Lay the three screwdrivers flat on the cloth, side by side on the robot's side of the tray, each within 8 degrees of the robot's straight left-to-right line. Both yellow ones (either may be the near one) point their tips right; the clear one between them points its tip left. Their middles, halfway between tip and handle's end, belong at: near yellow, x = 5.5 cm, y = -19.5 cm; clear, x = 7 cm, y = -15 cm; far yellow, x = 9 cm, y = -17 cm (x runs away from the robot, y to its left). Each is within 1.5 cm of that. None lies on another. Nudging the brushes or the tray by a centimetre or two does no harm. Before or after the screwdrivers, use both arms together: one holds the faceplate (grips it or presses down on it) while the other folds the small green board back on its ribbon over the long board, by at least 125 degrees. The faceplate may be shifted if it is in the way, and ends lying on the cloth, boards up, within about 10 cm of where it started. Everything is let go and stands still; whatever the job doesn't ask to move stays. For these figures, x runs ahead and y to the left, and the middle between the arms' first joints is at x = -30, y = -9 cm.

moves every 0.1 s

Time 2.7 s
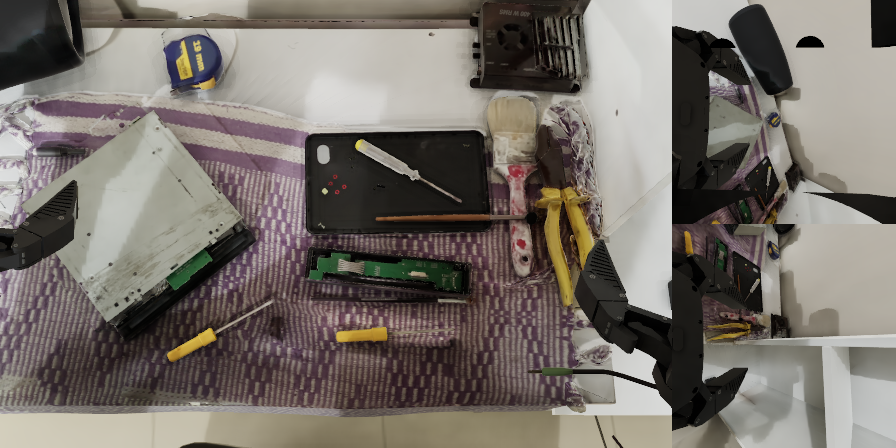C573 R573657301500558582600502499108e591638173 L433660321534558574591498459108e413645195

R492504497497493497460
R483508494494487493460
R481508493493484491460
R479507494493483491460e536489528
R480507494493483491460e538486532
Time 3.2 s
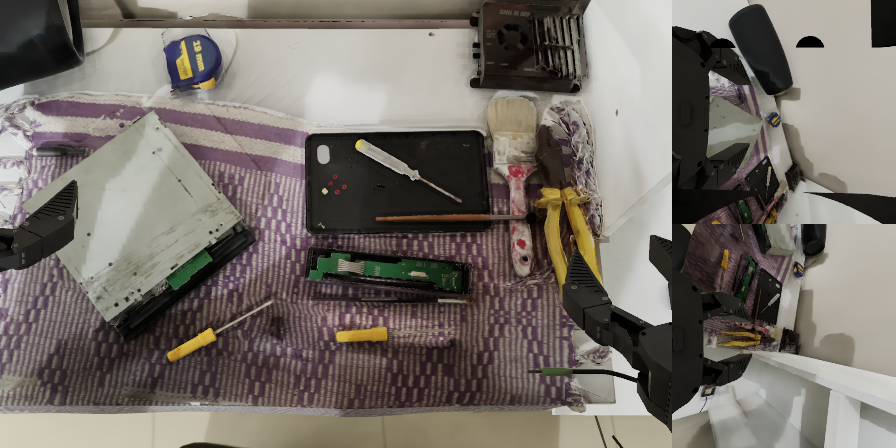C573 R564662298489567573597491523058e601635182 L433660321534558574591498459108e413645195

R482509494492483491460
R481509495493484491468
R481508497494484491481e526486542
R480509496493483491492e527482545
R483510496493483490500
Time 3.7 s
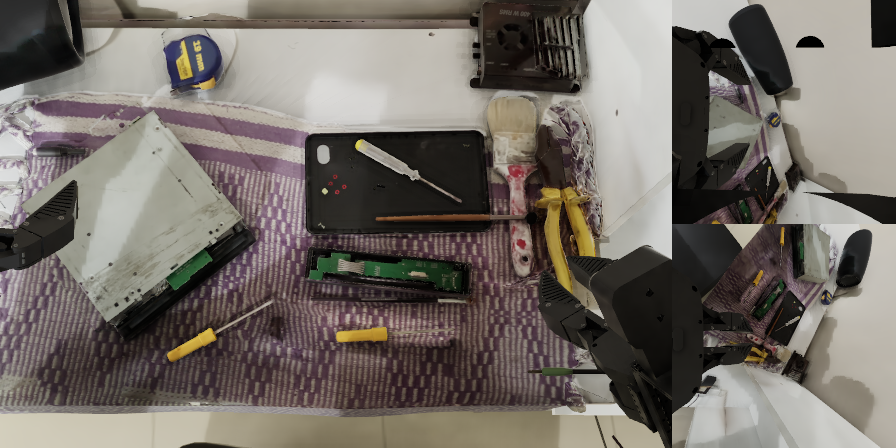C573 R554667294481579558584482551021e613629202 L433660321534558574591498459108e413645195

R481508496493484491500
R480508496493484492500e505489550
R479508499493483492500e511478552
R483509498493483490500
R482509497493483491500
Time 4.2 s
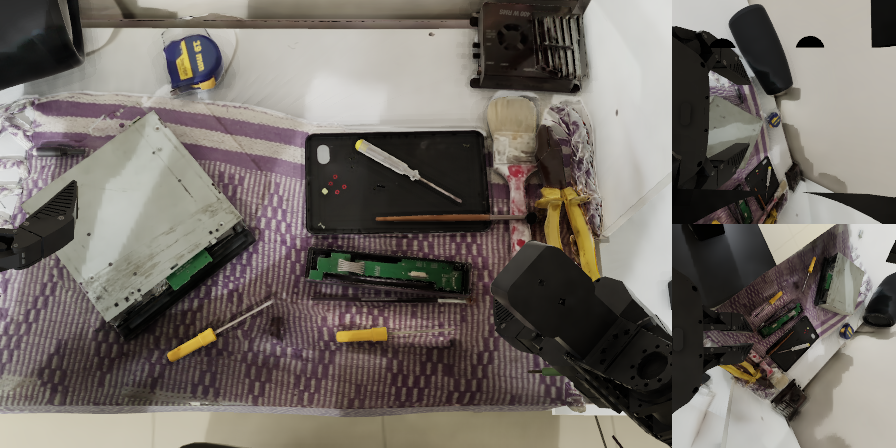C573 R543672290478589541562481576021e615623226 L433660321534558574591498459108e413645195

R482510497493484491500
R482510497493484490500
R481510498493483491500e490469551
R482509498493483491500e486468548
R483509499494483490500
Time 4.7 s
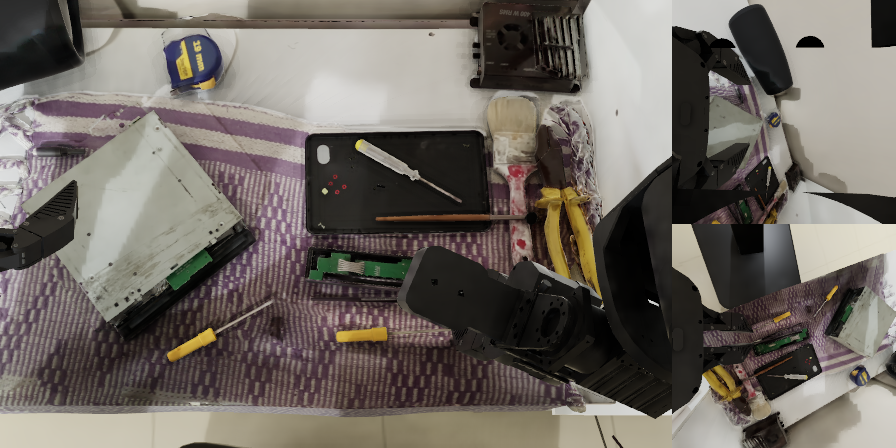C573 R533678287483596522535485592021e610610249 L433660321534558574591498459108e413645195

R482510498494483491500
R482510498494483491500
R484509499494485491500e472474535
R486507500495487492500e473475530
R490506501496490494500
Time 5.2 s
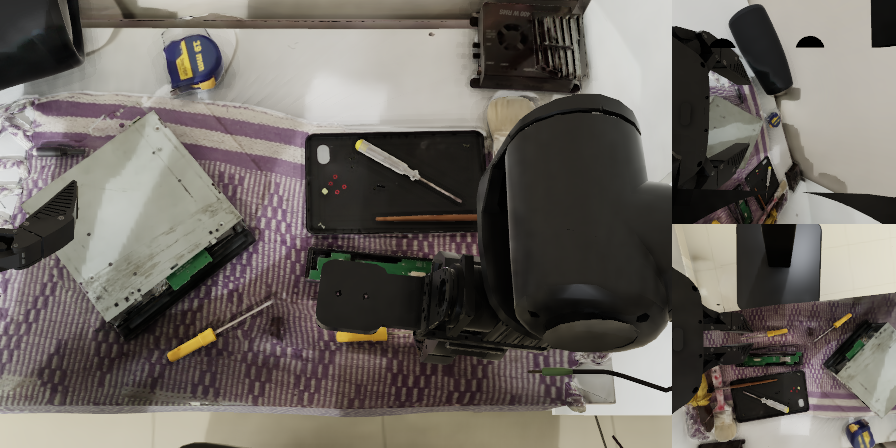C573 R525683285493599507508494599021e597599266 L433660321534558574591498459108e413645195

R495503501498494497500
R495503500499495497500
R495503500498495497500e487477513
R494504499498495497500e486473514
R498503503499495496500
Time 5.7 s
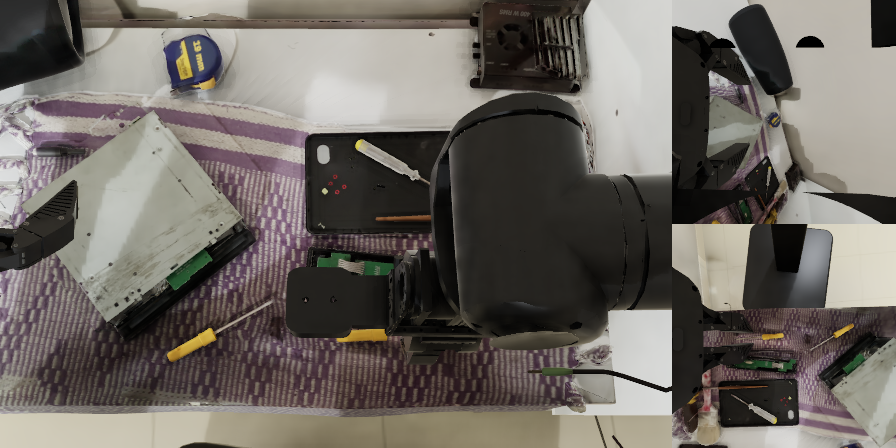C573 R522685284497600503499497600021e591591272 L433660321534558574591498459108e413645195

R496503500498495497500
R494503500498495497500
R497502501499497498500e487478508
R498501501e493480506
R504499505
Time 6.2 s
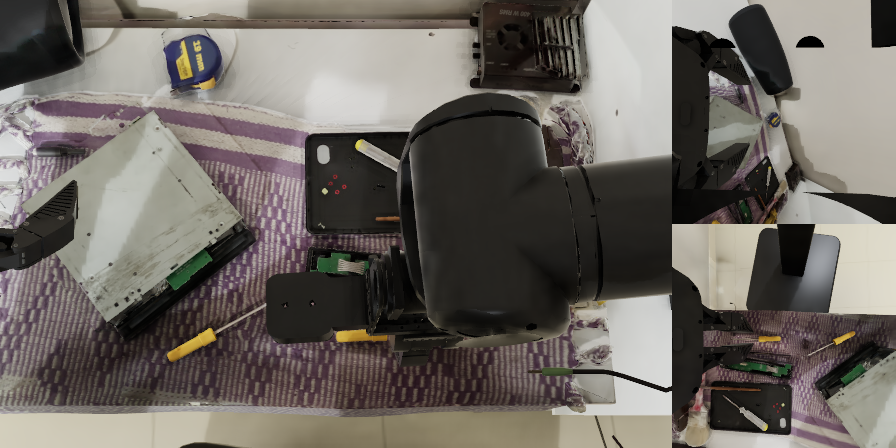C573 R520686284500600500493500600021e586584275 L433660321534558574591498459108e413645195

R502500502
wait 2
R500503500
R500506500
R501507500
R501508499e496492502
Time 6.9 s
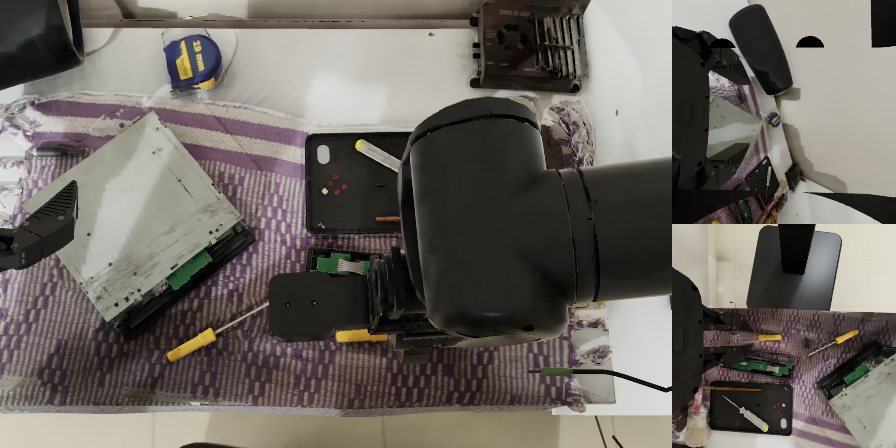C573 R520688284500600500494500600021e586584276 L433660321534558574591498459108e413645195

R501508499e495490503
R503506502
R502506502
R501507501
R500507499
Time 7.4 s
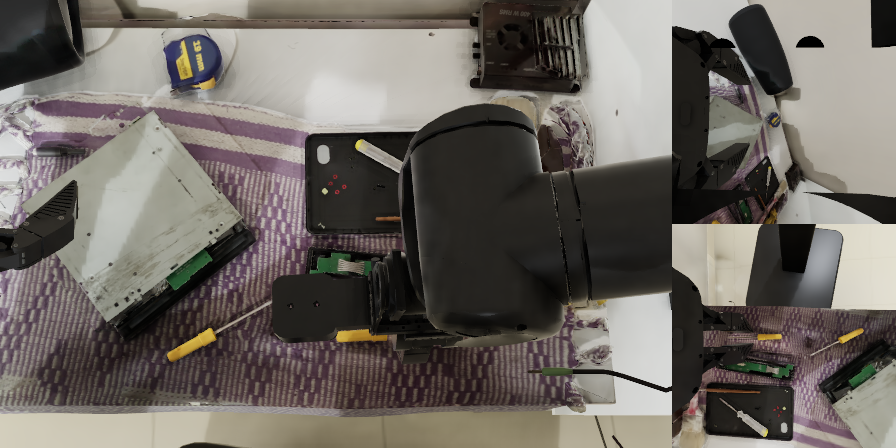C573 R520691285500600501494499600021e584583276 L433660321534558574591498459108e413645195

R500507498
R500508499e497499501
R500507499e497498501
R501505500
R500505500
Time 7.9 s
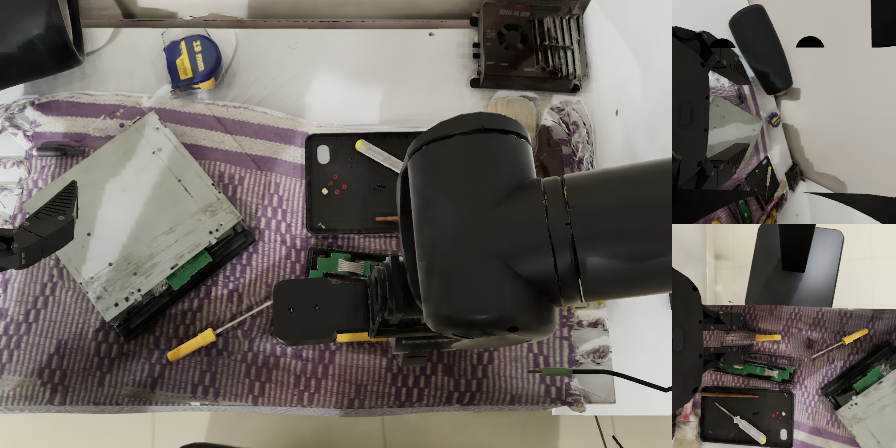C573 R520694285500600500494499600021e584583276 L433660321534558574591498459108e413645195

R500505500
R500505499
R500504499
R500505498
R500505499
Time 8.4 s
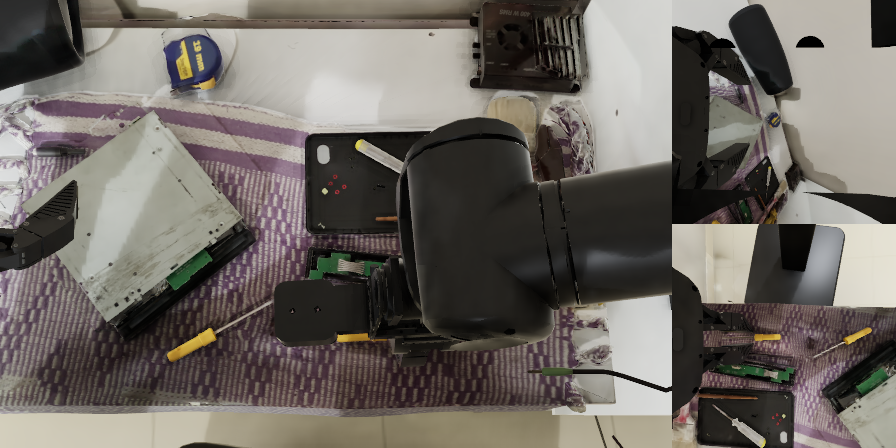C573 R520696285500600501494499600021e583584276 L433660321534558574591498459108e413645195

R500504499
R500504499
R500500500
hold
R500499500
hold
R500498500
R500497499
R500498499500500500479
R501499500500500500479
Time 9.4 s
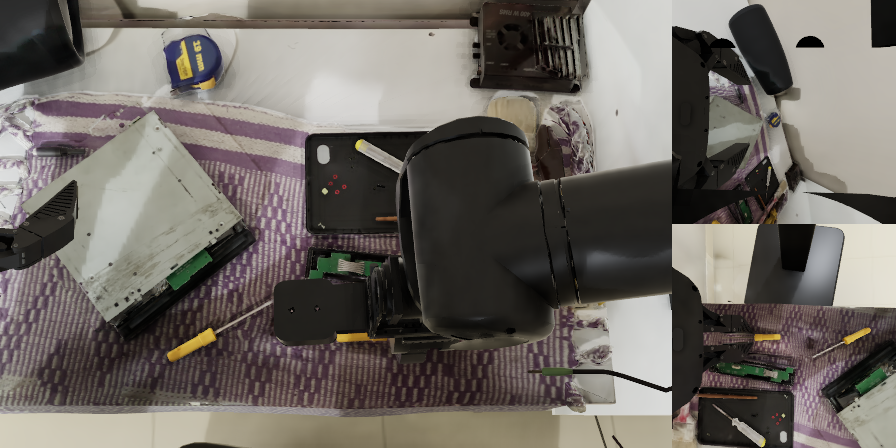C573 R520695285500600501494499600008e583584276 L433660321534558574591498459108e413645195

R501499500500500500486
hold
R500496499
R500492500
R500482501
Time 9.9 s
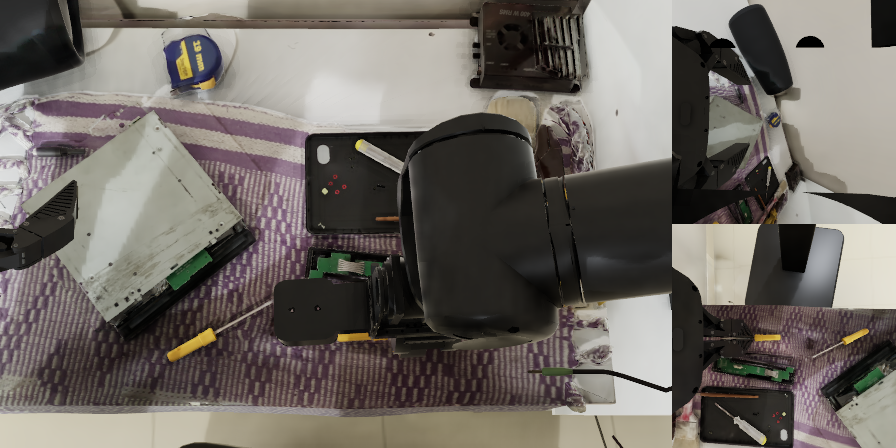C573 R521693285500600500494500600002e584583276 L433660321534558574591498459108e413645195

R500475501
R499482502
R499493502
hold
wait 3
R508498512500502500499
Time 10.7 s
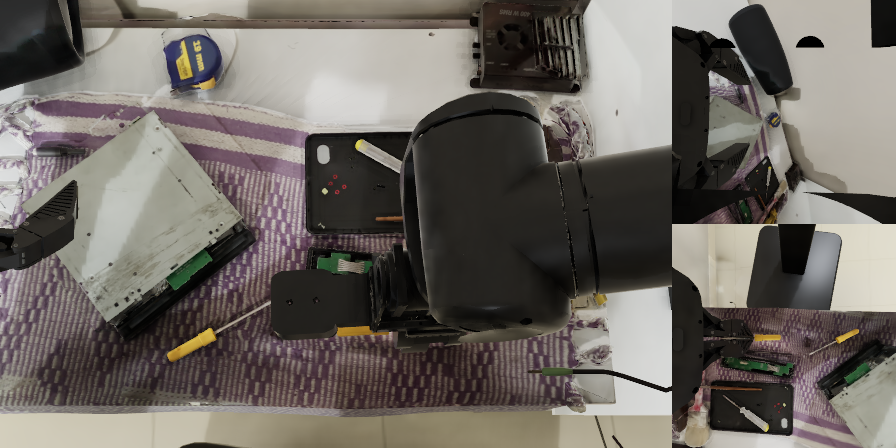C573 R521687285500600500494500600002e585579276 L433660321534558574591498459108e413645195

R516496525500504500499
R515497526501505500499
R515499525501505500499
R516501528500506500499
R520500534501507499499
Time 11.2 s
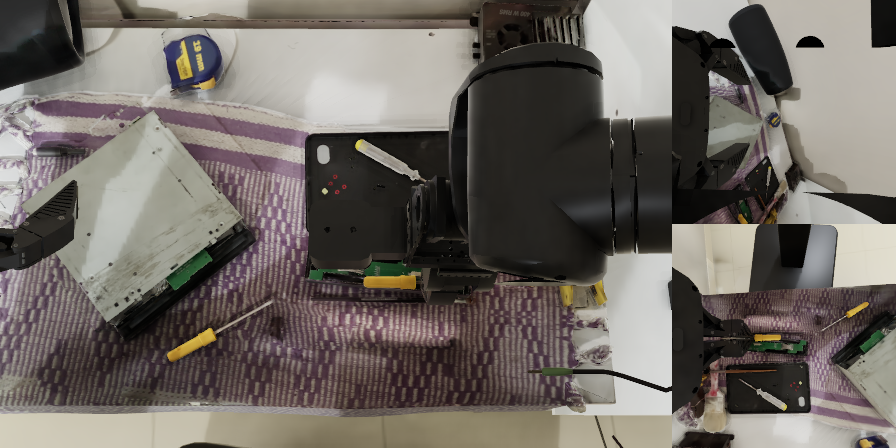C573 R528686298500600500502500600002e589576275 L433660321534558574591498459108e413645195

R513500523501505500499
R511504518501504500499
R511507517500504500499
R512508517500504500499
R507506510
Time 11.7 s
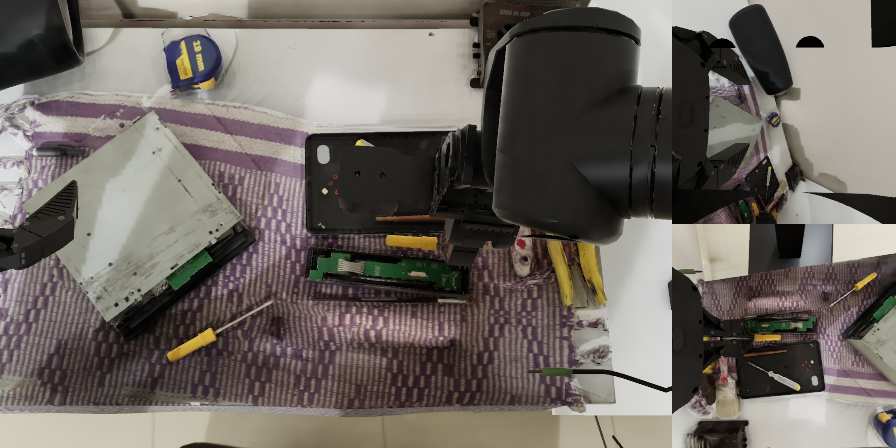C573 R534688307500600501509499600002e590576274 L433660321534558574591498459108e413645195

R504508504
R501511502
R501512500
R501510500
R501507501
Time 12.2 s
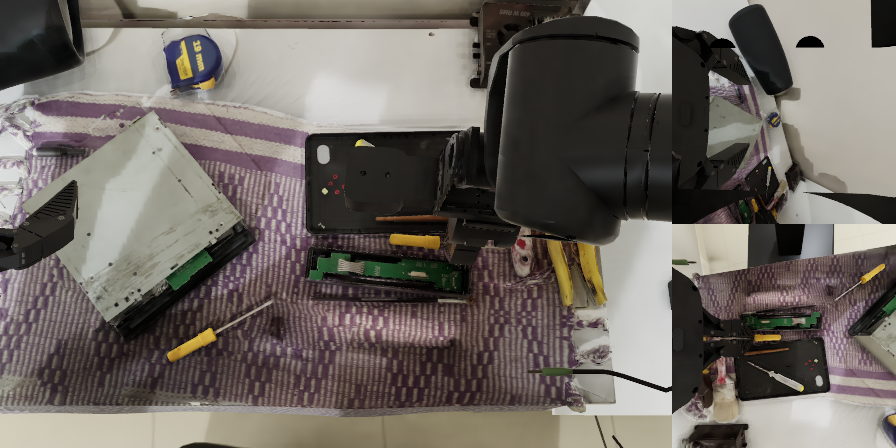C573 R535692308500600501509499600002e590578274 L433660321534558574591498459108e413645195

R501507500e501509499
R502508499e502510499
R503509498
R501505499500501500514
R500503500500501500509
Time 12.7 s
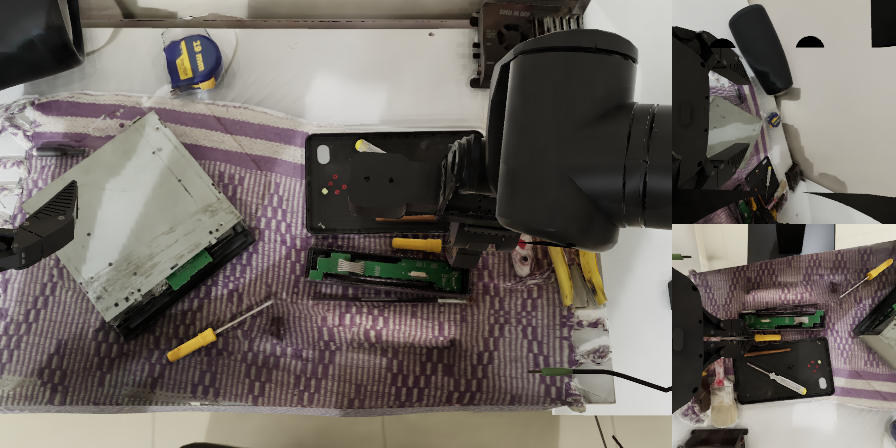C573 R536694308500600501510499600006e591580274 L433660321534558574591498459108e413645195

R500501500500500500506
hold
hold
hold
R500493500
R500484500
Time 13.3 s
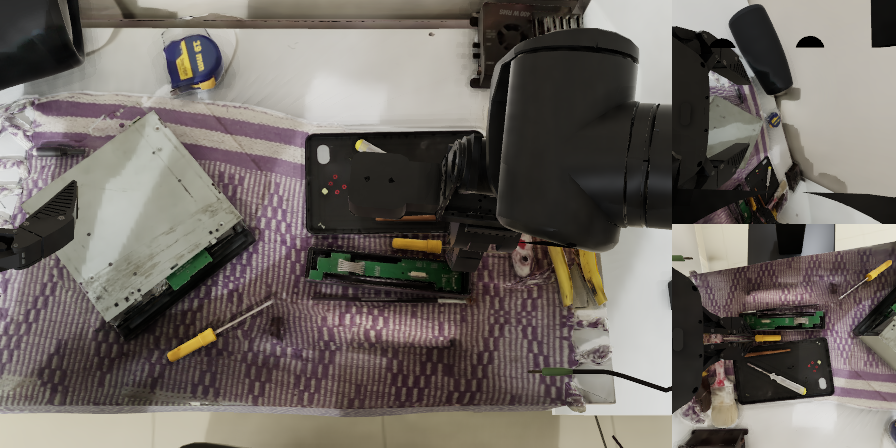C573 R536693307500600500510500600009e590580274 L433660321534558574591498459108e413645195

R487476498500500500538
R474474496500499500538
R463483494501498501530
R464493494501499500512
R469499492
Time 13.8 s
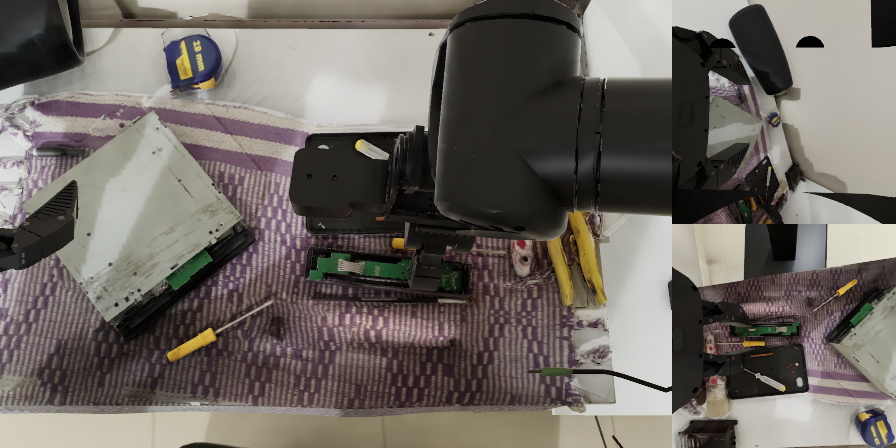C573 R523685305500600501509499600046e583578277 L433660321534558574591498459108e413645195

R478500494
R483500496
R484501496
R484501496
R488501497500499500500
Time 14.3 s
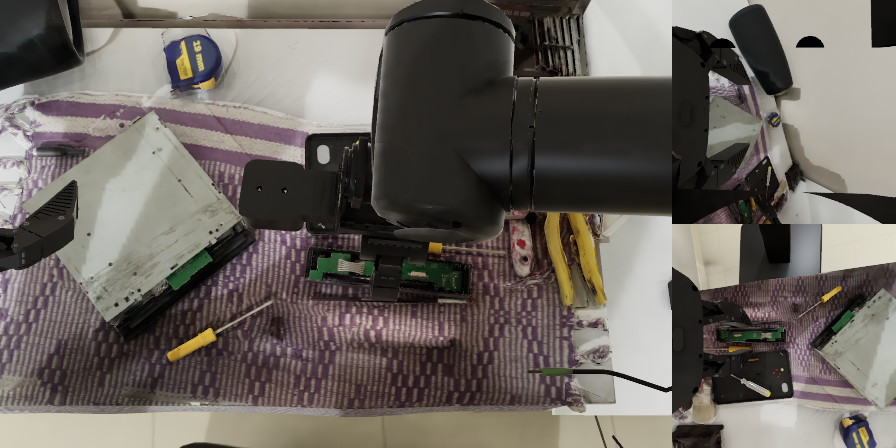C573 R514685303500600501508499600046e576581279 L433660321534558574591498459108e413645195

R491501498
R492501498
R493500498
R493500498e493496502
R493500499e492495502
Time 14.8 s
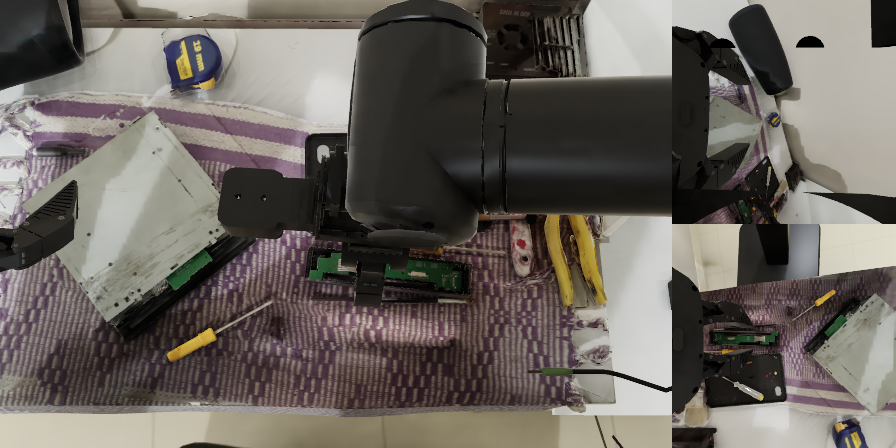C573 R511686301500600500508500600046e573581279 L433660321534558574591498459108e413645195

R495500501
R498500501
hold
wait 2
R500508501
R500516501
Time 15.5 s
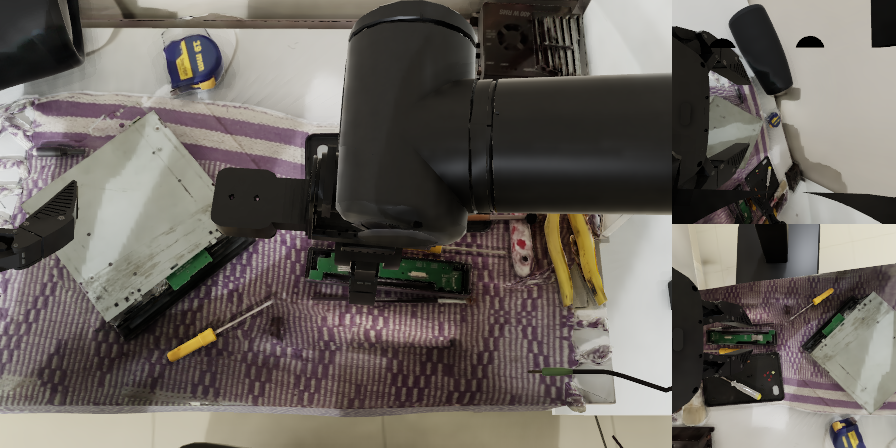C573 R510687302500600501508499600046e571581280 L433660321534558574591498459108e413645195

R500519499
R500516498
R500513499
R500513499
R500508499499500500481
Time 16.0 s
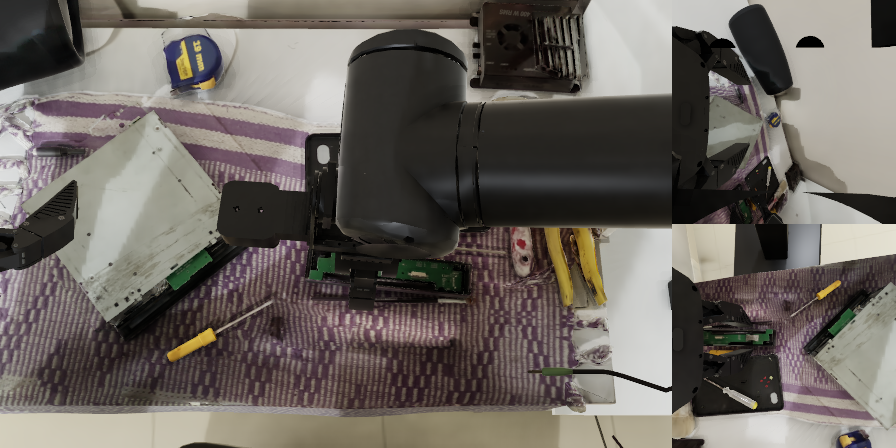C573 R510694302500600501508499600044e570585280 L433660321534558574591498459108e413645195

R500504499499500500481
R500501501500500500485
R500500500500500500491
R500497500500500500491e503503499
R500493501500500500491e504501499
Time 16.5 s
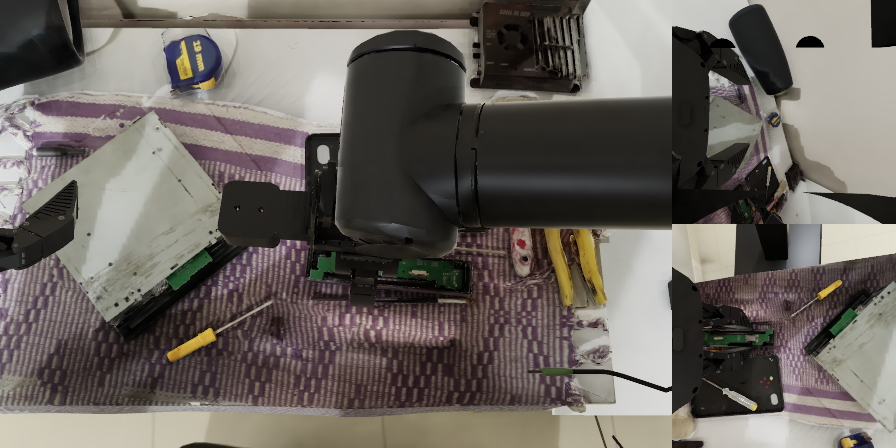C573 R510694302501600500508500600037e570585279 L433660321534558574591498459108e413645195

R499487499
R499483499
R500487501
R500494502
hold
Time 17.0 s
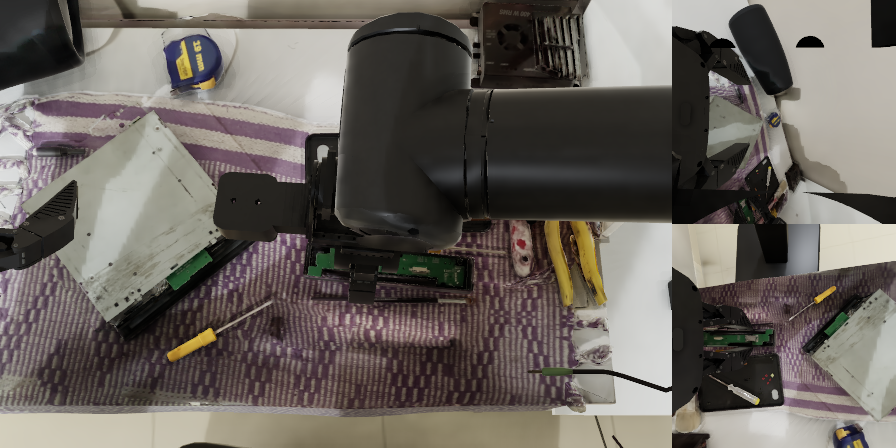C573 R510690302500600500508500600037e571584279 L433660321534558574591498459108e413645195

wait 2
R496498488
R492497475
R488500467
R489501469
R491502474499498501490e496500501
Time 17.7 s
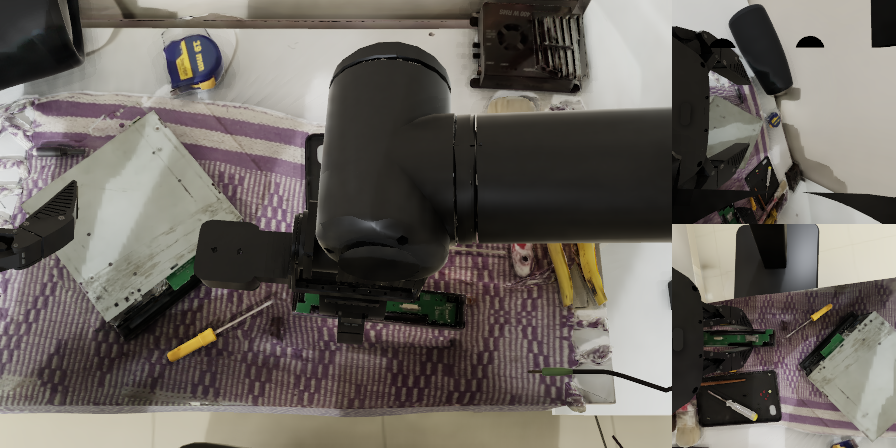C573 R506689290500600500508500600037e571588279 L433660321534558574591498459108e413645195

R494502484e496493502
R498503491
R497505491
R496507488
R496507489
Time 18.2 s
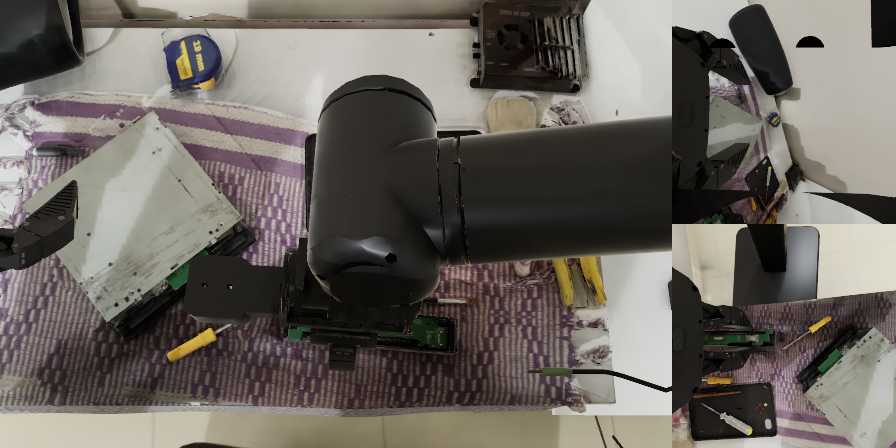C573 R504691285500600501507499600037e569588279 L433660321534558574591498459108e413645195

R498507493e496499501
R498507496e497498501
R501507499
R500508500
R500507499
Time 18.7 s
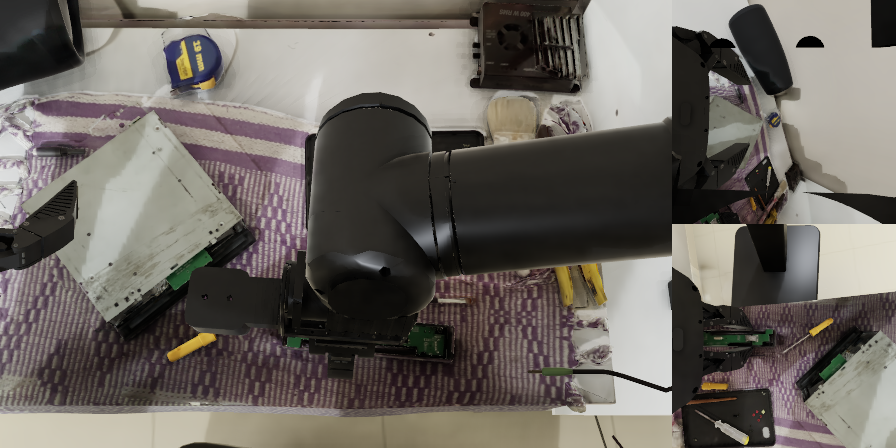C573 R504694284500600500507500600037e568588279 L433660321534558574591498459108e413645195

R499504498500500500514
R499501499500500500511
R499501499500500500509
hold
hold
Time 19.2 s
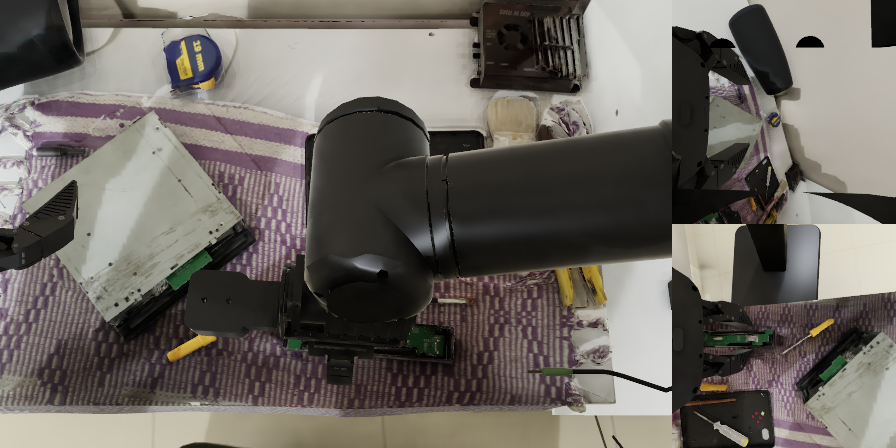C573 R504695284500600501507499600046e568588279 L433660321534558574591498459108e413645195

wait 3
R500493500
R500485500
R502481510501503500481
R504482519501505500481
R508483528501508500485
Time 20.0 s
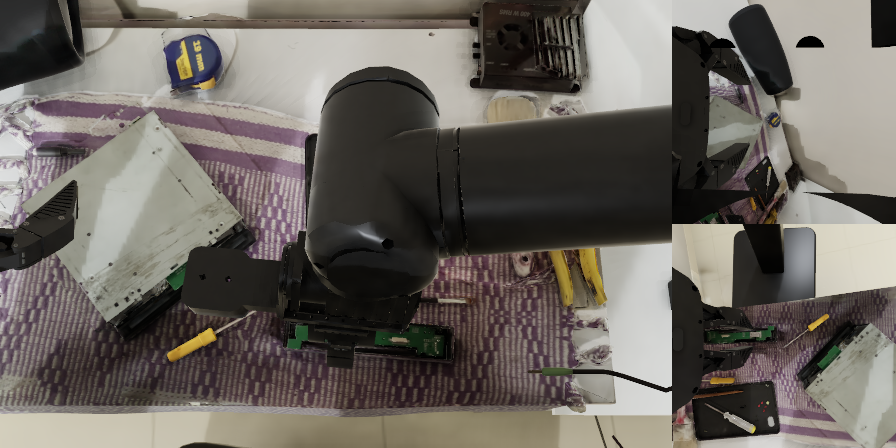C573 R505688287500600500511500599032e569585280 L433660321534558574591498459108e413645195

R509481533500510500494
R508484529501509500500
R508488531501509500500
R510492533500510500500
R510493535501510500500
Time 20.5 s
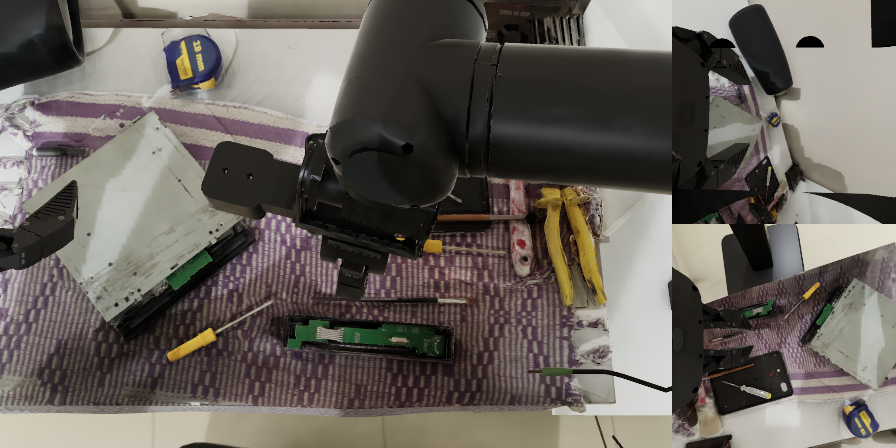C573 R508683302500600500528500596029e570581280 L433660321534558574591498459108e413645195

R510496534501510500500e495491501
R510499536501510499500e492493501
R510500536501509499500
R509500533500509500500
R510501532501509500500
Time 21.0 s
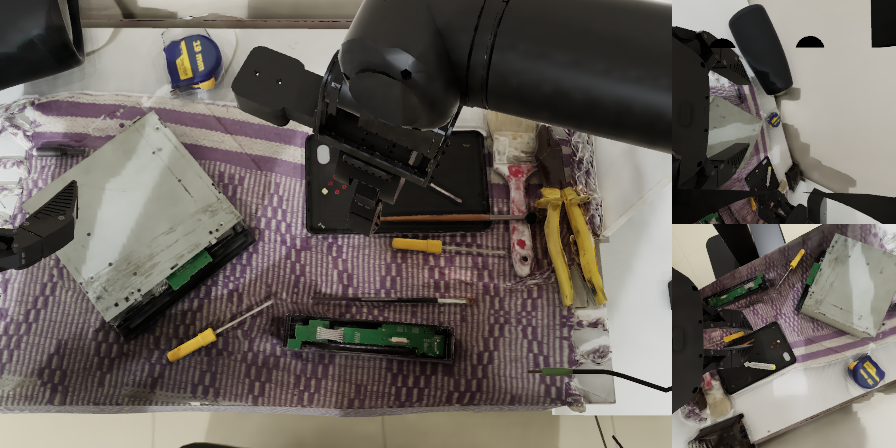C573 R513683318500600500543500590029e567579280 L433660321534558574591498459108e413645195

R509500530501508499500
R506500520500505499500
R504500516501504500500
R505500515501504500500
R504500514500504500500
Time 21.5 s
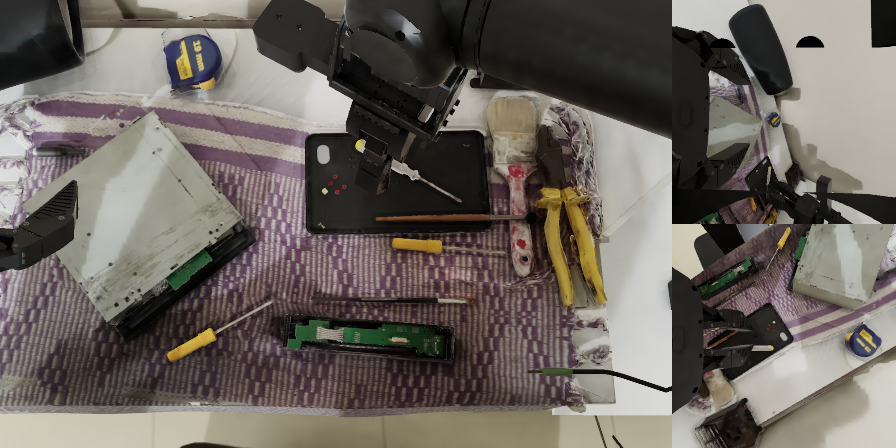C573 R515683327500600500551500586029e563579281 L433660321534558574591498459108e413645195

R503500511
R502500509500502500500
R503500508500502499500
R502500509501502500500
R502500508501502500500
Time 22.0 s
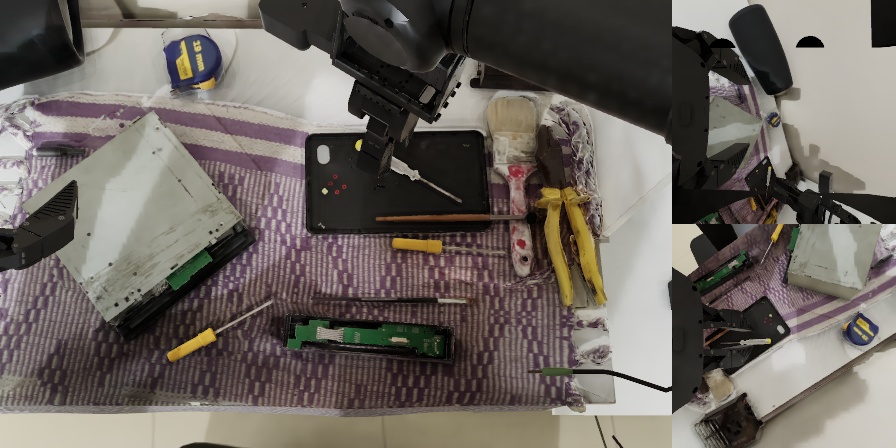C573 R516683331500600501554500584029e560579281 L433660321534558574591498459108e413645195

R503500507500502500500
R502500504
R501500502
hold
hold
R501510501500498500500
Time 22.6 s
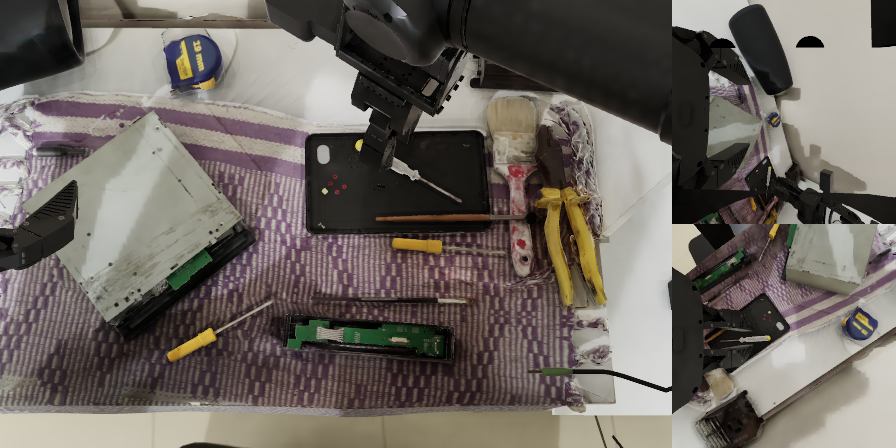C573 R517684333500600501555500583029e559580281 L433660321534558574591498459108e413645195

R501519502500495500500
R502523499500496499500
R501520499500497499500
R500516499
R499515497
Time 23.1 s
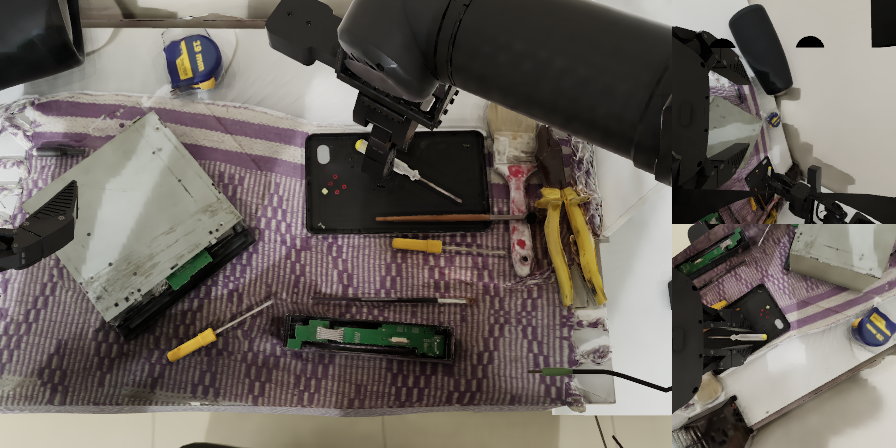C573 R517693334501600501550499586029e558586280 L433660321534558574591498459108e413645195

R499509498499501500471
R499503499499501500471
R497500498499500501479
R499500499500500501489
R500496499500500500489
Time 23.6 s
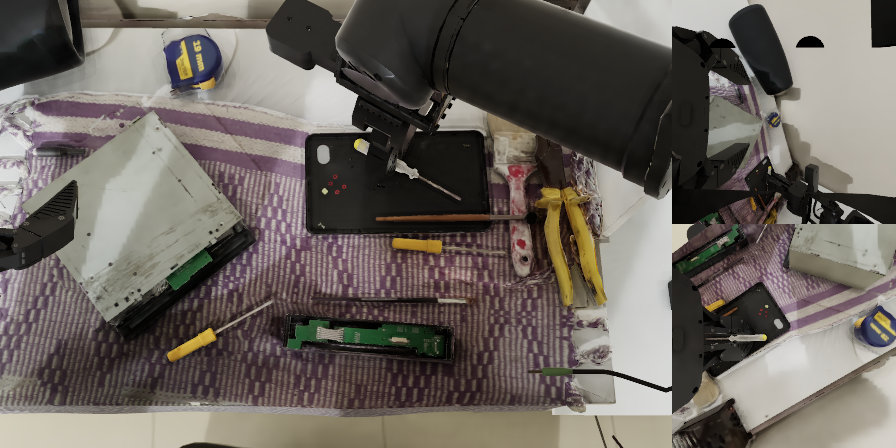C573 R517694333500600500551499586011e558589280 L433660321534558574591498459108e413645195

R500492499500500500489
R500482500
R500474501
R501480503
R500491503
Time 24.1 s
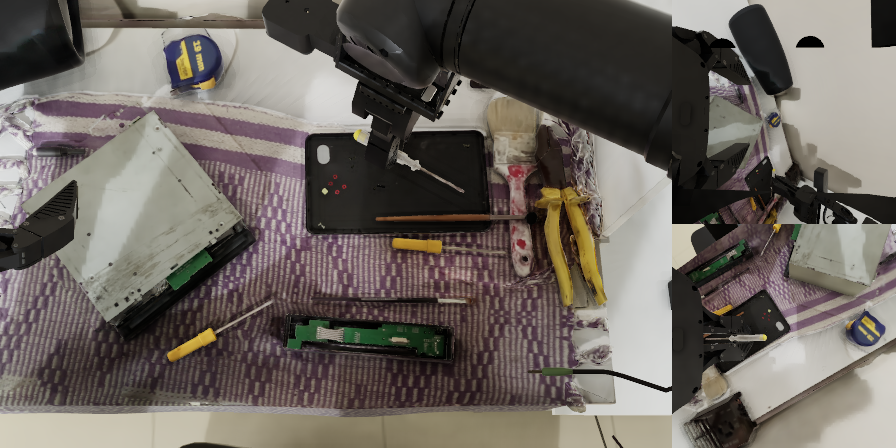C573 R517687333500600501551499586011e560585280 L433660321534558574591498459108e413645195

hold
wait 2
R505498491500504500490
R508496482500509500490
R509496471499513501490
R509496465499515502490
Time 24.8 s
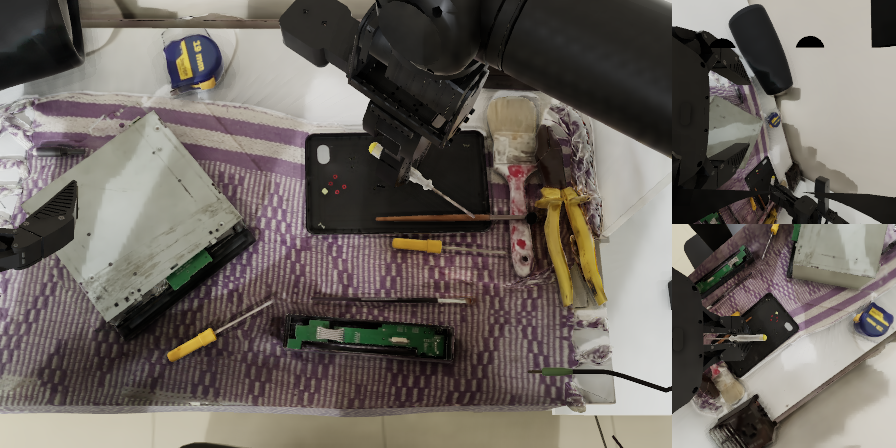C573 R521685326502600502562497578011e568588279 L433660321534558574591498459108e413645195

R505499475498510502490
R507500475499511502490e527500494
R509498469500514501490e536497492
R517500478500510498490
R513501477499510499490
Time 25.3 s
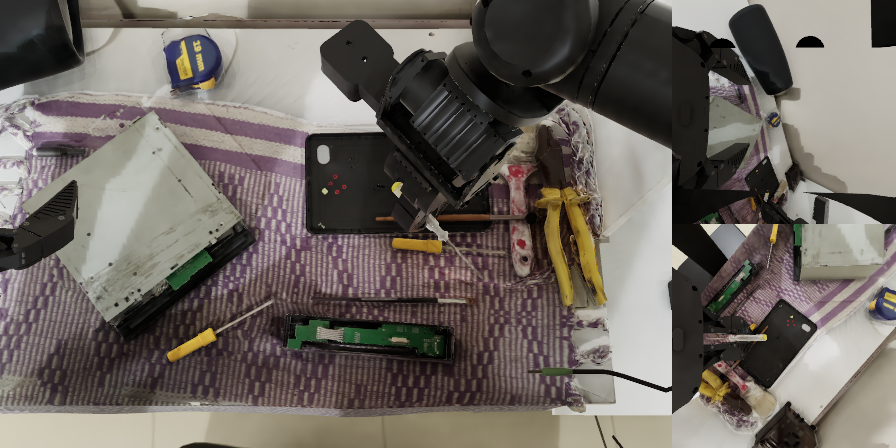C573 R525684314501600501577499564011e582592275 L433660321534558574591498459108e413645195

R510500470500513500490
R511502475499510500490
R510503473499510501490
R510501471500513501490
R509502474499509500490
